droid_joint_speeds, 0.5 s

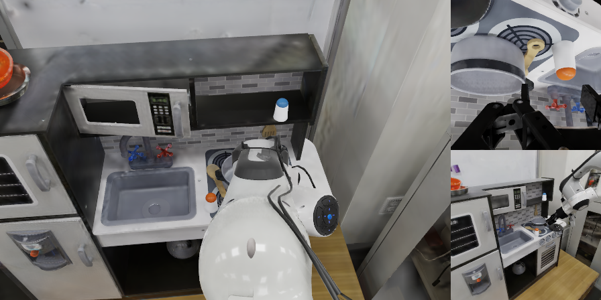R joints -2 19 -14 -120 90 148 -117, 667 -121 99, 66 32 -68, -42 91 2, 60. Camera 142 0 858, 66 -13 -74, -18 -98 0

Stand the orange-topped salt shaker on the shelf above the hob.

[0.04, -0.02, 0.04, -0.03, 0.15, 0.04, -0.10, 0.33]
